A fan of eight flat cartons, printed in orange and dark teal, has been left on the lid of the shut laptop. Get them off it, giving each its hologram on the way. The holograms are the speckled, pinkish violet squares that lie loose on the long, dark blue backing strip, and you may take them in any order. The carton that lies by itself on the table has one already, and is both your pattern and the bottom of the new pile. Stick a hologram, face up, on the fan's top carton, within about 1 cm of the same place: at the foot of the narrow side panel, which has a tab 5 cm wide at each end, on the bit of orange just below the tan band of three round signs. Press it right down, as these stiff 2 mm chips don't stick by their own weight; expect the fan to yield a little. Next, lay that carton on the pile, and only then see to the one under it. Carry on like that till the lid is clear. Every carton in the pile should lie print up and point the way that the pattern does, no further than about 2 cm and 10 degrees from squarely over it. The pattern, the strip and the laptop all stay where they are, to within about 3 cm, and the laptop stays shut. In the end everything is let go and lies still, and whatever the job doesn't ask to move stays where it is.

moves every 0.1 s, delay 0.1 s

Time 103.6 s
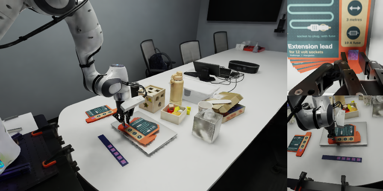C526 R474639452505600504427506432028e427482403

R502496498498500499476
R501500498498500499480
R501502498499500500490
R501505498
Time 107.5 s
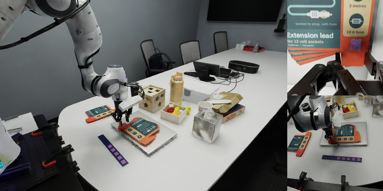C526 R470641456505600506428507431051e426484405

R494509503502501501516
R496506503502501501506
R498505504
R499503504
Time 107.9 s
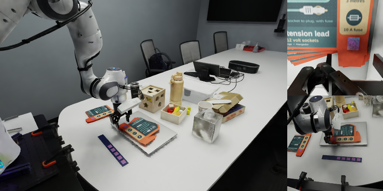C526 R469644456504600506428508431072e427485406

R499502504
R499501504
R499501504
R499500504
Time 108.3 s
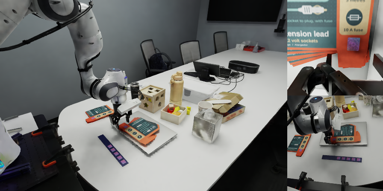C526 R469645456504600507428508431072e427486406

R499500504
R499500503
R499500503
R499500503
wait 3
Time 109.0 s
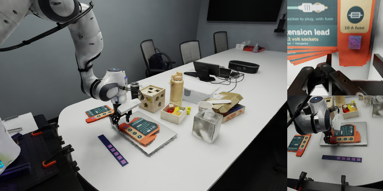C526 R468645457504600508427508432072e428487406

hold
hold
hold
R500500500500499500468
R500500499500499500468
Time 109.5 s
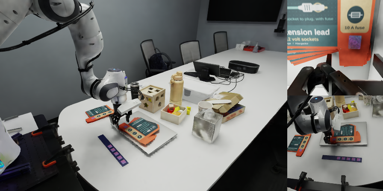C526 R468645457504600508427508432070e428487406

R500500499500499500471
R500500499500499500482
R500500499499499500491
R500499499499499500491
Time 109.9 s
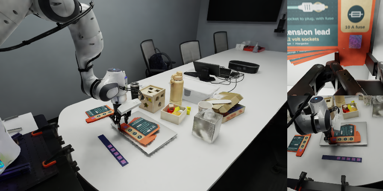C526 R468645457503600508427508432049e428487406

R500498499499499500491
R500496499
R500496499
R500496499
R500496499
R500496499
R500496499
R500496499
R500496498
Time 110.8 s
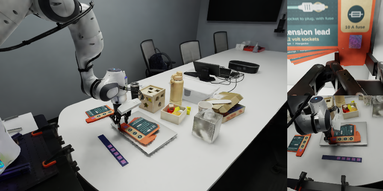C526 R468645457504600508427508432049e428487406

R500497498
R499498498
R499499498
R499499498
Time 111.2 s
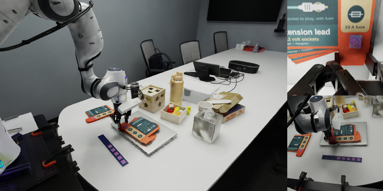C526 R469644457504600508427508432049e428486406

R499500498
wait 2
R497492501
R495484502
R484474508500497500490
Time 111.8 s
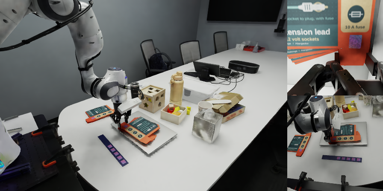C526 R469644457503600507428507432049e427485405

R472466513500495500490
R453466513499483502490
R439468510499472503490
R432475506498463503490
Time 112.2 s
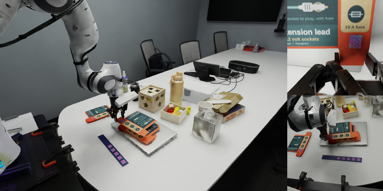C526 R461636462502600507435507425049e423479404

R432481502498458503490
R434488503497456503490
R437492507497455503490
R442498511497454503490
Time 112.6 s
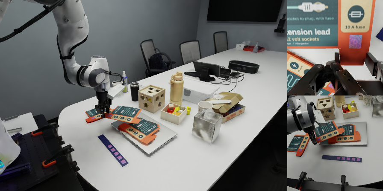C526 R440631464497600503471502404049e418473403

R447503515497454502490
R454509518497453502490
R459514521497453501490
R466522526497456501490
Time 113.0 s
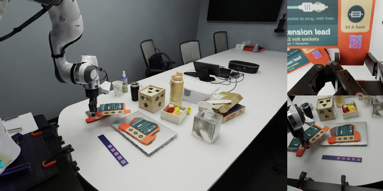C526 R424631466495600496518497402049e415472405

R471529531498460501490
R474534533499471502490
R476536533500481502490
R480535528500490502490
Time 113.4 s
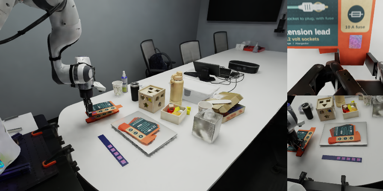C526 R415636472498600491553494415049e414477411

R485532524500494502490
R491527519501497501490
R496524516
R498520513
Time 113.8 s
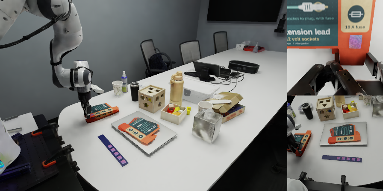C526 R410642476497599490558493419049e414483416

R498517512
R498515511
R497514511
R497513510
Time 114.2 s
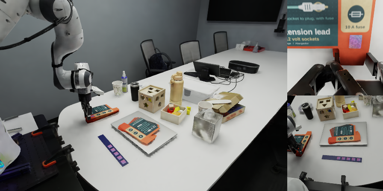C526 R410645476498599490559493419049e414485418

R497512510
R497511510
R497510510
R497509510
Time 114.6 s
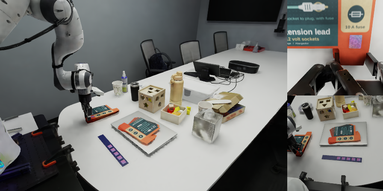C526 R410646477498599489559493420049e414486418

R497508509
R498506507
R499504504
R500501502
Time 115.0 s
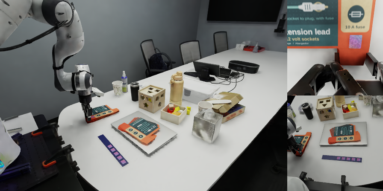C526 R410648479497600491559494420049e414488419

hold
hold
hold
hold
R499499499500500500515
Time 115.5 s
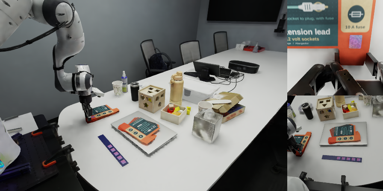C526 R410648479497600492559495419049e414489420

R499499499500500500515
R499499499500500500515
R499499499500500500506
hold
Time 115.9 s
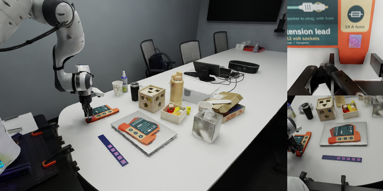C526 R410648479497600492559495419064e414489420

hold
R501492496
R503484494
R511475484500506500500
R518467473500512500500
R525465463501524500464
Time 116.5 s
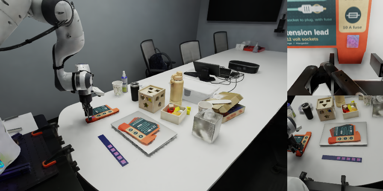C526 R411646478498600492557495418064e414487418

R527465456501533501464
R529469450501541500468
R529472447501544500478
R530476445501546499488
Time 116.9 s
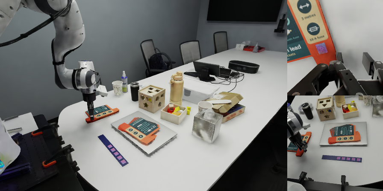C526 R421639468496600495528496404034e416479411

R531478444502547499500
R532481443501547499500
R533484442501547499500
R533488443501547498500
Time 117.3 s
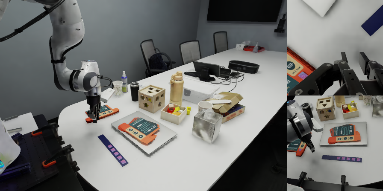C526 R432635453497600498481497402027e417472404

R533491445501547498500
R534498444500546498500
R535504443500545499500
R534516445500533499500
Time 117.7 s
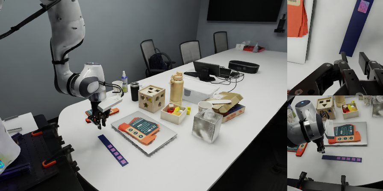C526 R444635437499600500438499421027e419470399

R533526449500520500500
R523533462500511501500
R515536475501506501500
R509532489
